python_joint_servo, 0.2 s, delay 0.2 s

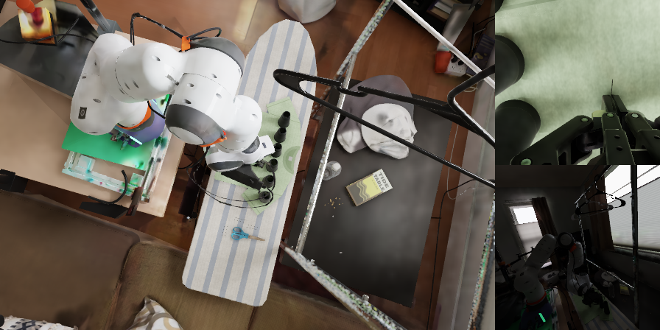R joints 3 46 -9 -144 -33 193 -55, 374 1 151, 1 0 -100, -99 11 -1, 1. Camera 435 -202 1425, -5 15 -99, 95 30 0
arm.servo_j([0.060, 0.801, -0.157, -2.518, -0.582, 3.368, -0.953])
arm.gripper.move(0.001)

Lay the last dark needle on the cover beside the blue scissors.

arm.servo_j([-0.182, 0.647, -0.085, -2.589, -0.581, 3.255, -0.912])
arm.gripper.move(0.000)
